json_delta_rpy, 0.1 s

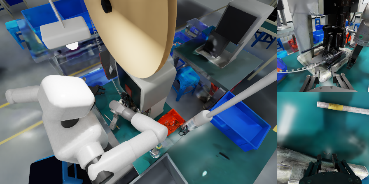R 275 67 26, 21 9 -97, -40 92 -1, 26. L 228 283 179, 74 -67 -8, -68 -74 1, 26. Camera 109 -334 1049, 32 43 -84, 80 -60 0

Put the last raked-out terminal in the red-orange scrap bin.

{"right": {"position": {"x": -0.8, "y": -0.3, "z": -2.8}, "rotation": {"roll": 0.1, "pitch": 0.1, "yaw": 0.0}, "grip": 0.36}}
